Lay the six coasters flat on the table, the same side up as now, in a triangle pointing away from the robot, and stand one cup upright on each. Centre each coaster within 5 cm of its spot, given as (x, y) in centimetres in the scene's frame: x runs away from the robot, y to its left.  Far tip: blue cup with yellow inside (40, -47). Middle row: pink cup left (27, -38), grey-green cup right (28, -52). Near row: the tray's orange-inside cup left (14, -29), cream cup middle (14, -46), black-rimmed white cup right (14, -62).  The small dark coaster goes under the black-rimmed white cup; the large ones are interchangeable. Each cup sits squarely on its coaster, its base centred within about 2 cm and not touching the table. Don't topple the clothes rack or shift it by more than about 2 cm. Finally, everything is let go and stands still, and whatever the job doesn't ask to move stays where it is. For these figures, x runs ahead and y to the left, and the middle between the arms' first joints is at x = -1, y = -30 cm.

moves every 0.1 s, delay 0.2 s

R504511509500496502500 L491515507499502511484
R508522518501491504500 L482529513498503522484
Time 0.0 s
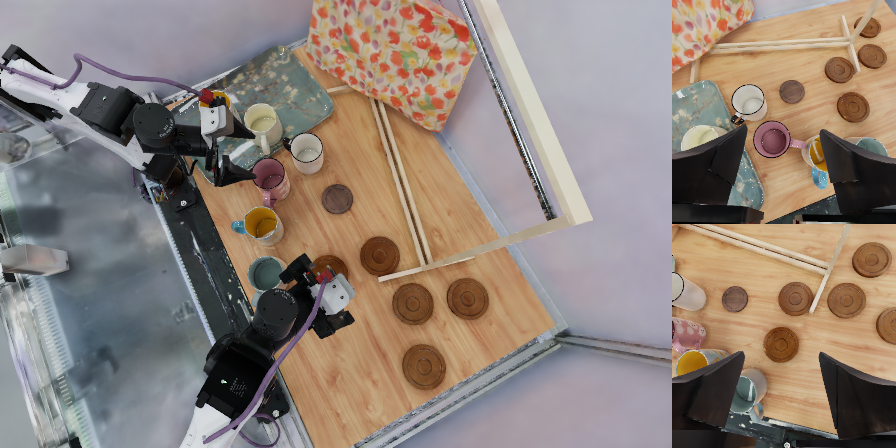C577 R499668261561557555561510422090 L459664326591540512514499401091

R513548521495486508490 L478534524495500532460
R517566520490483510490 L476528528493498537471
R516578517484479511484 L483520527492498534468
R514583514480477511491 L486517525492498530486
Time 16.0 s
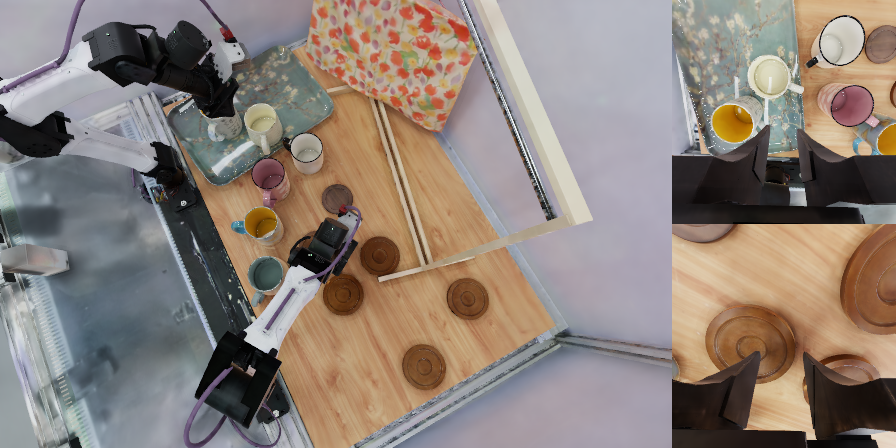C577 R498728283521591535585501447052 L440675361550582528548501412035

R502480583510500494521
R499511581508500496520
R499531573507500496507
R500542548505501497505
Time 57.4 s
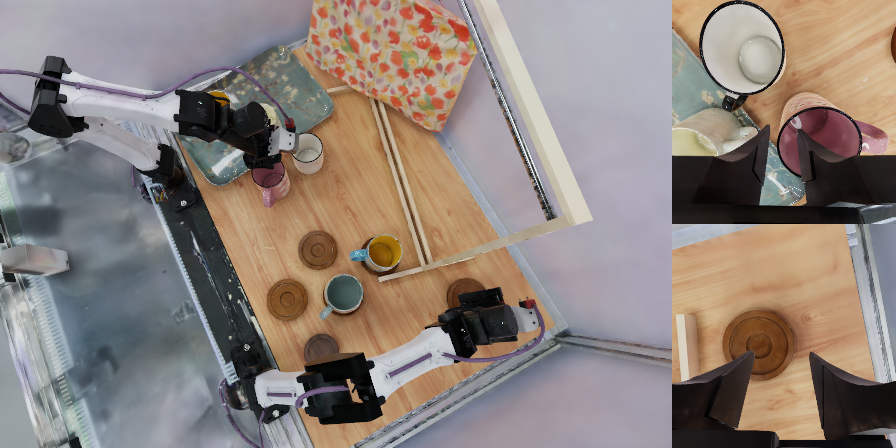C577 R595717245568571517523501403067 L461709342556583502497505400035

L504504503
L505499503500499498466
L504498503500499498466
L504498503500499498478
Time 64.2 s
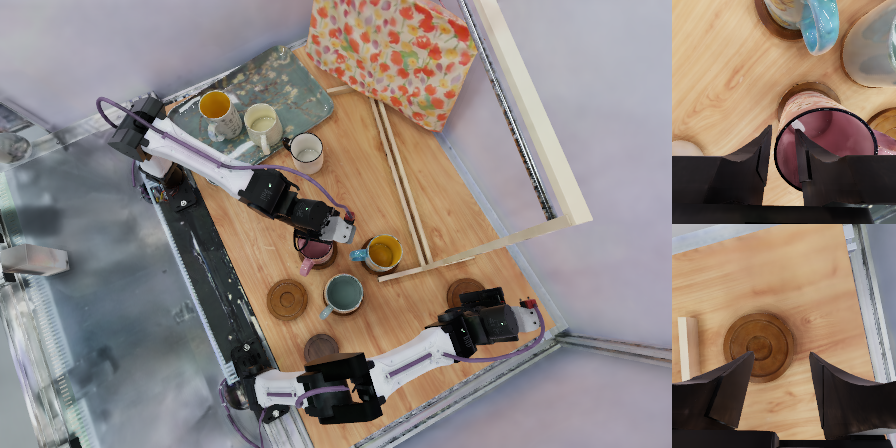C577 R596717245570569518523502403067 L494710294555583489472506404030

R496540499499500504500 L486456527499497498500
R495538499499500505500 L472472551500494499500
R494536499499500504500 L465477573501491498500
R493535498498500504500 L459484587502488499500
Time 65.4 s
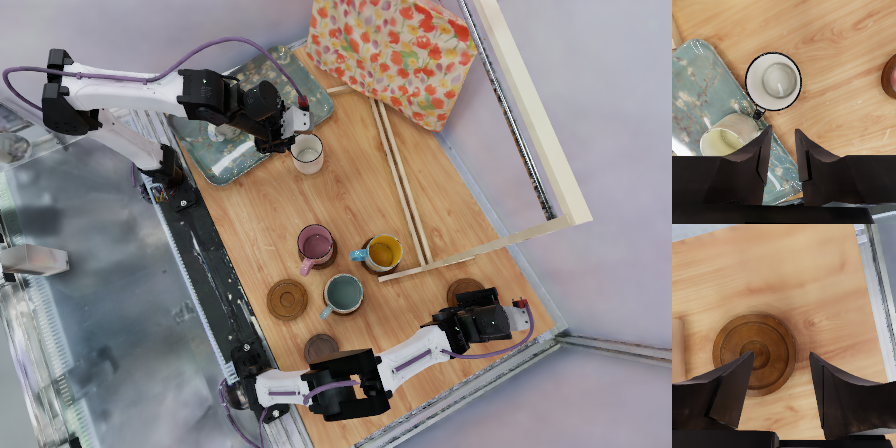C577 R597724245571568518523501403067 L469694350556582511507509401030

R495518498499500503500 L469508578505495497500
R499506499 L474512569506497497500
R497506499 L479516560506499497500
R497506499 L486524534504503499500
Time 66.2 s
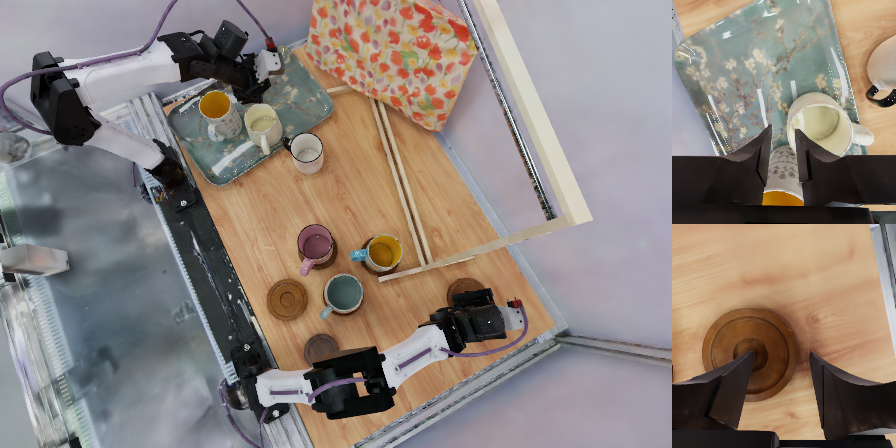C577 R596729245570570518524502403067 L450704388551582526527514405030

R496505499 L502500501501503498500
R496505499 L501501500501503499500
R496505499
R496505499
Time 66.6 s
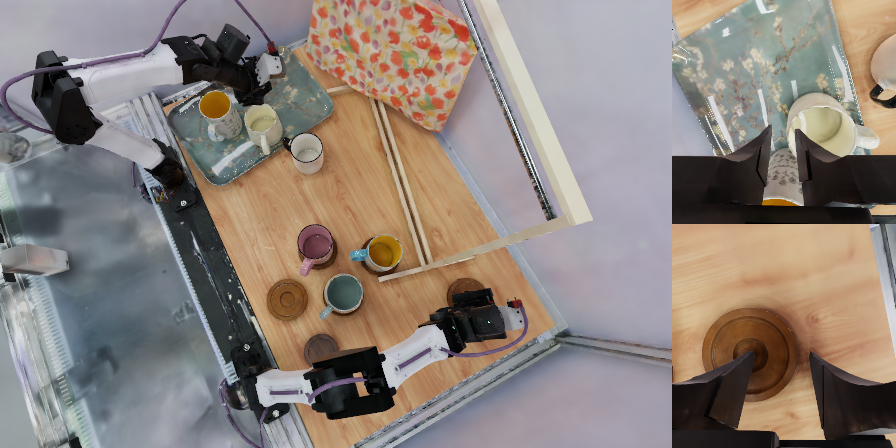C577 R596729245570570518524502403067 L451705388552581526525515404030

R496505499
R496505499
R496505499
R497505499
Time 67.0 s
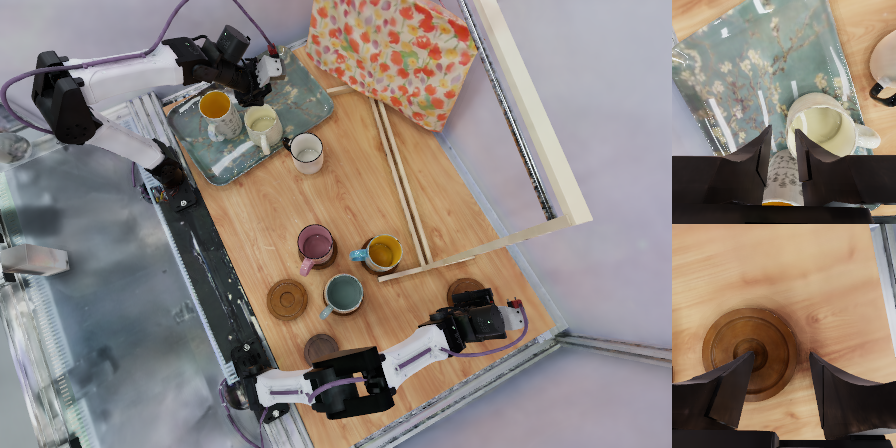C577 R596729245570570518524502403067 L451706388553581525523515404030

R496505499
R496505499
R496505499
R497505499499500502460
R497505499499500502460
R496505498499500502460
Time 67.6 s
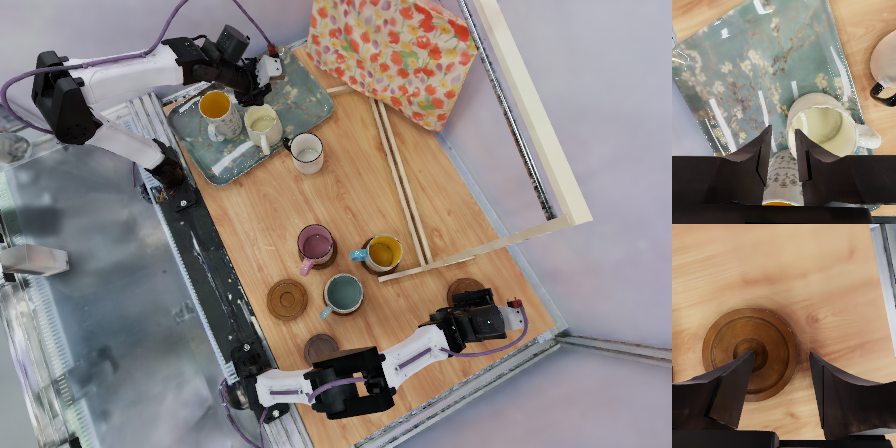C577 R596729245570569518524502403062 L451706388553581525523515404030

R496505497498500503464
R496505497498500503464
R496505497498500502464
R495494498498500506490
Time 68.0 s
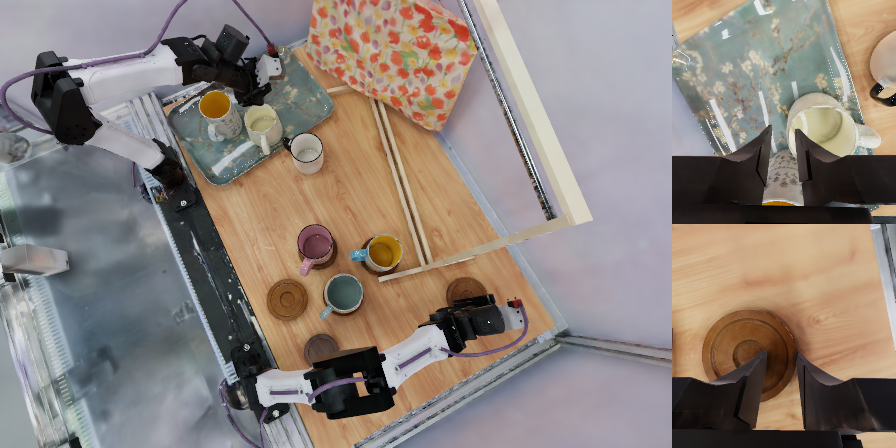C577 R596729245570569519524502403036 L451705388553581526523515404030

R494483498497499509490
R490456497498497508490
R488429495500495505490
R478406486503493498490
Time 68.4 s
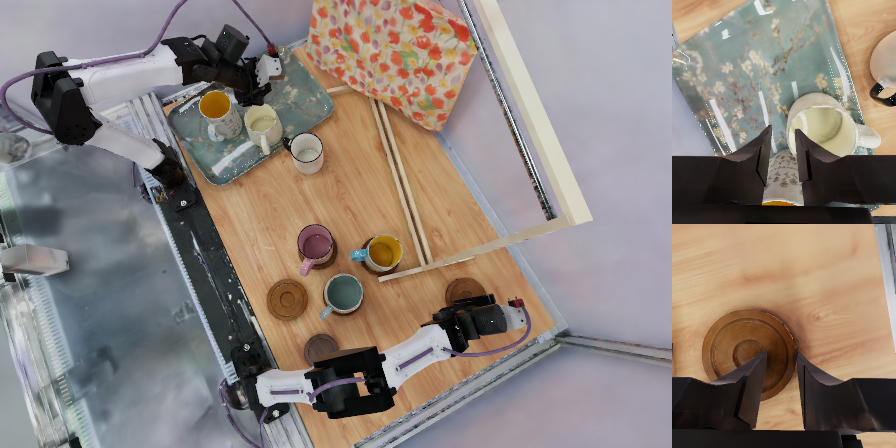C577 R595729245565574517524501403036 L451705388553581526523515404030

R472384479506491492490
R460375472508490485490
R451378470509489481490
R437402486507488482490
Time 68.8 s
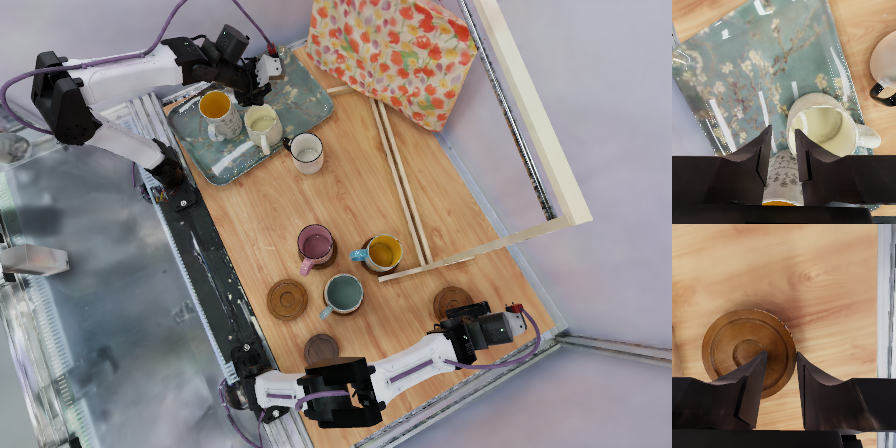C577 R585724239553584515528500404036 L451705388553581526523515404030

R431423502506487485490
R431439524505486486490
R431447538505485487490
R432451550505485486490
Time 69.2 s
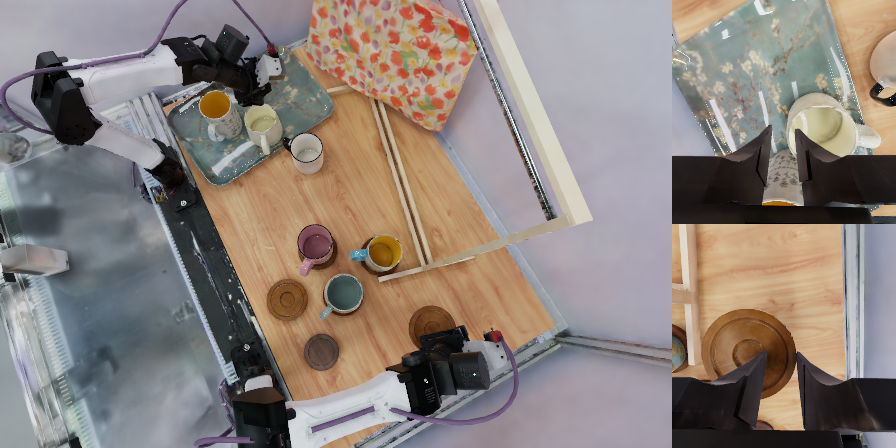C577 R561700228555581521535500406036 L451705388553581526523515404030

R433454552506486486490
R435456551506489486490
R436459550507492487490
R437461550508494488490
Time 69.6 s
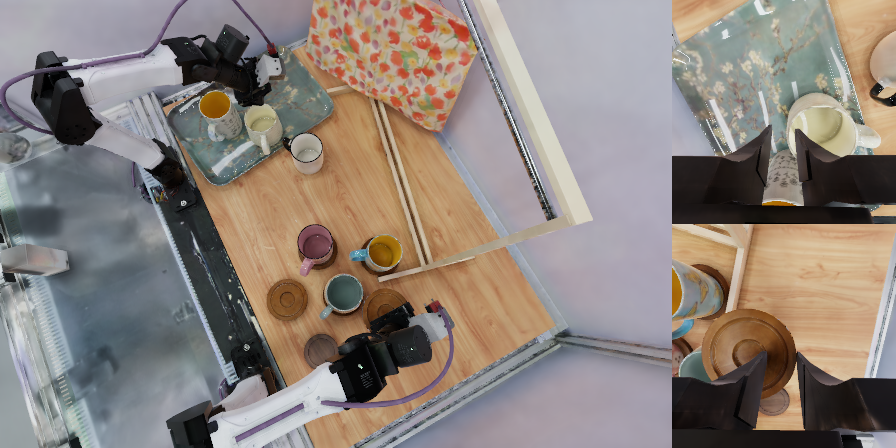C577 R535694240551581530553498415036 L451705388553581526523515404030

R437463550509495489490
R437464550511496489490
R437464551513497490490
R437465554516498492490
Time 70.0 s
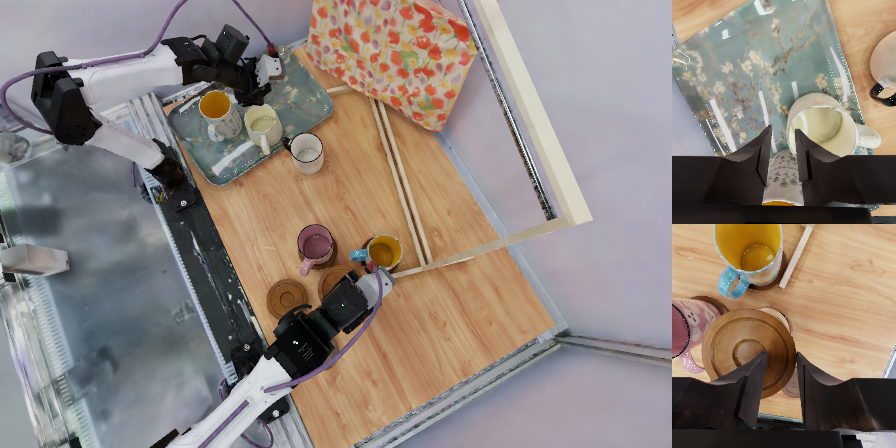C577 R510691255548580536567493426036 L451705388553581526523515404030

R437464558518499493490
R436471565522499495490
R435477573526499498490
R440495572528499501490
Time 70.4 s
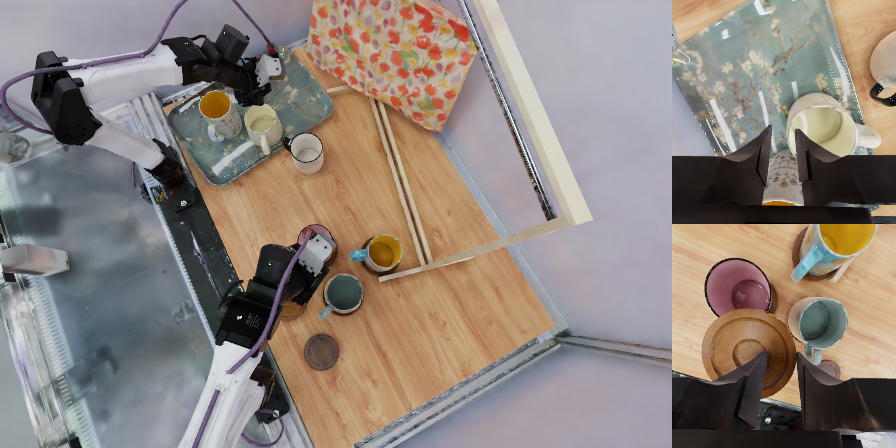C577 R489690266545579541576490436036 L451705388553581526523515404030

R445508573531499504490
R459528562530500505490
R469541553527499506490
R481538543525500505490
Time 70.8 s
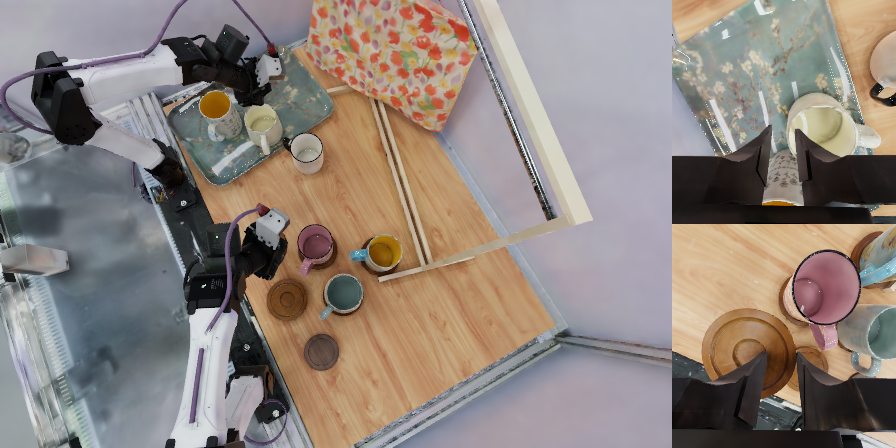C577 R466701281540577549584490446036 L451705388553581526523515404030

R488530540524500505490
R491514539524500504490
R492505537522500504490
R492493536521500504490
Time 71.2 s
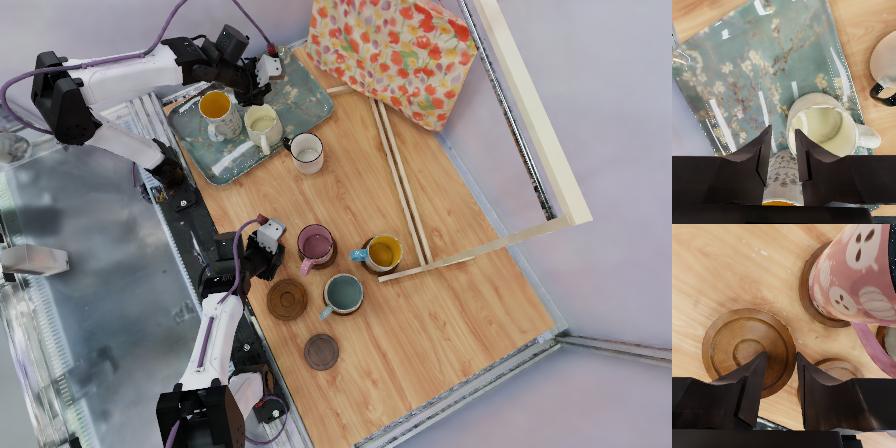C577 R462725281539579548585490448036 L451705388553581526523515404030

R493494528516500503490
R494493521512500503490
R494493516509500502490
R495492513508500502517
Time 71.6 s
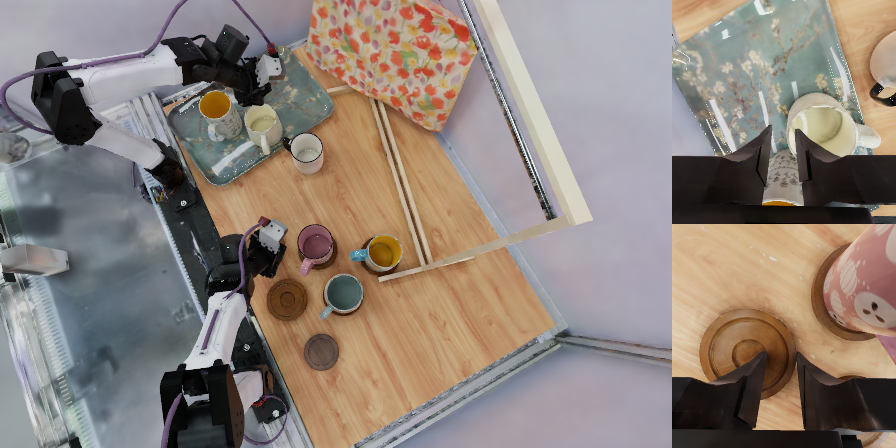C577 R462730285538575554585495447036 L451705388553581526523515404030

R495491511507500502517
R495491511507500502517
R493492511507499503500
R493492511507499503500
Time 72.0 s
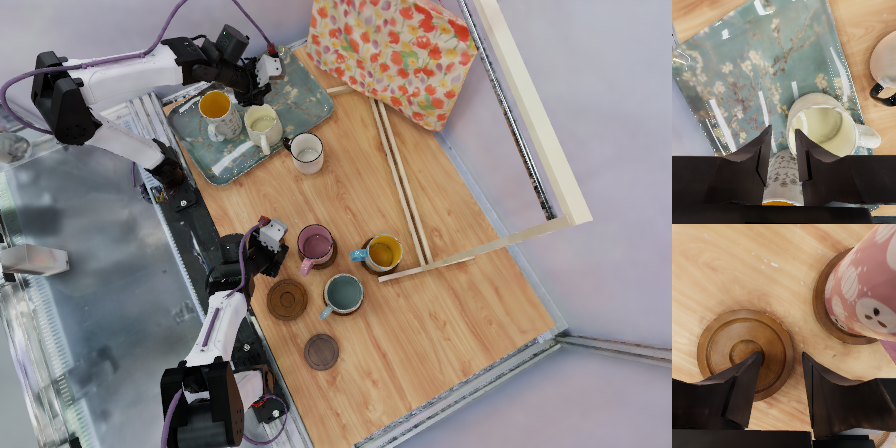C577 R462730286539573556585496447051 L451705388553581526523515404030

R493492511507499503500
R493492511506499503500
R493492510506499503500
R493492510506499503500
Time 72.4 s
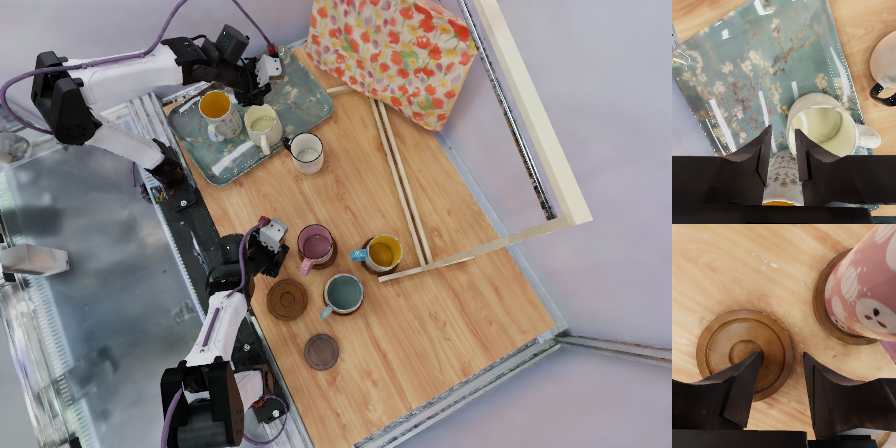C577 R462730286539573556585496447052 L451705388553581526523515404030

R493492510506499503500
R493492510506499503500
R493492510506499503500
R493492510506499503500
R493492510506499503500
R493492510506499503500
R493486510506499503500 L503510502501500498500
R493480510506499503500 L506520503503500496500
R495471498500500502500 L505529503503500496500
R497461487494501501500 L507529504503500496500
R499435482494505501500 L508522505502500497500
R499411485498508502500 L508518505
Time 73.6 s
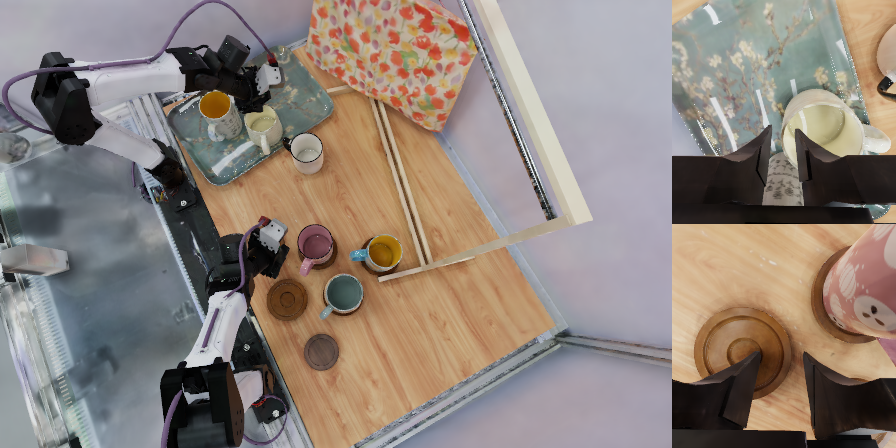C577 R462729284539575553584493447052 L449713386552582525523515404031

R500401484506512504495 L507512504501500498500
R502404475509515505495 L505507503
R510430455509518506493 L506503503501500499470
R517449443508519508500 L505501503501500499470
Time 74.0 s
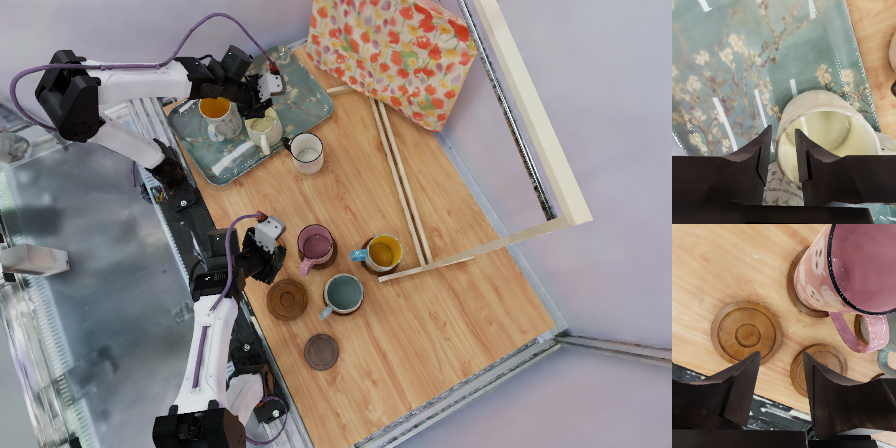C577 R463714279541580543583487445052 L449719386552582525523515404031

R531461441509521509493 L505501503501500499481
R541467442510523511495 L504502502500500500493
R548472446509522511492 L503502502500500500493
R550474452509517510495 L503502502500500500493
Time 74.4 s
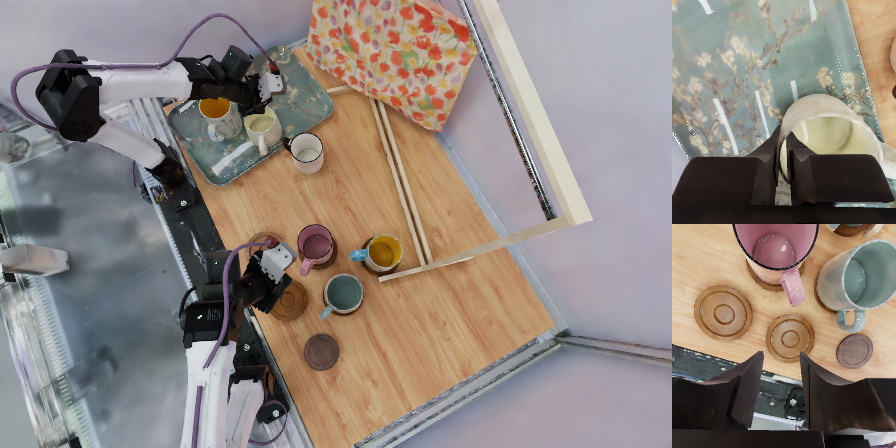C577 R468698263544582538574491434044 L449719387553581526523515404008

R555473456509513508494 L504502502
R559470461510510504500 L503502502
R565465463511507500500 L498492497497500503493
R571460466510504495500 L493482493494501507493
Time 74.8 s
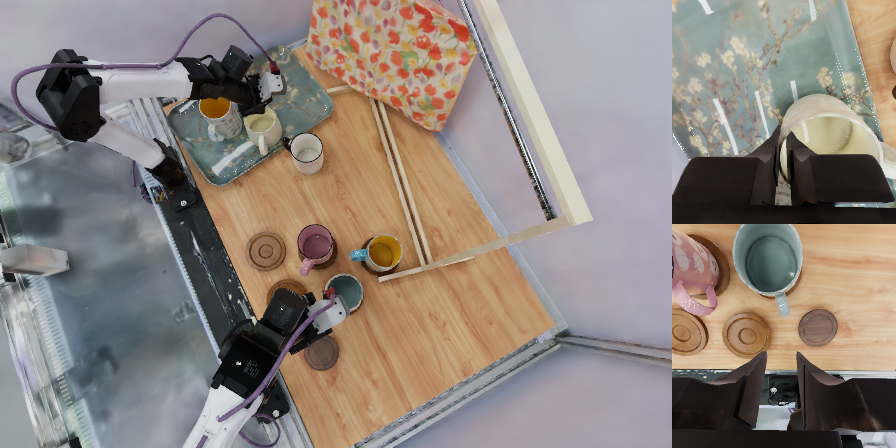C577 R490695238543588520546497411036 L450719387553581525523515404008

R570462468508501493500 L491456491494502507493
R567464471506499491500 L492432490495504505494
R555467479505497489500 L497409494499505500494
R546466484504497486500 L498398495502506497494
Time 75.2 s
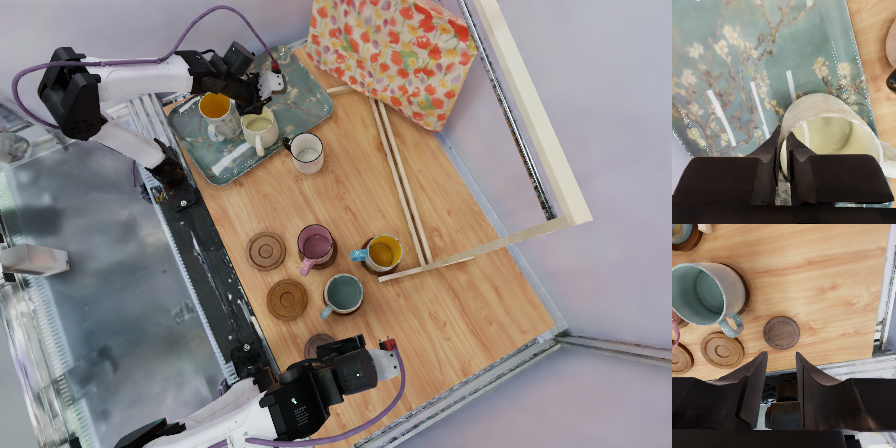C577 R509691221538592512529501404035 L448716385547586520522511403008

R533467495504496485500 L496408485504506495494
R524470503505496485500 L495424474504505495494
R518472507505497486500 L493454450504506496494
R517472508506498486500 L495472435504507496494
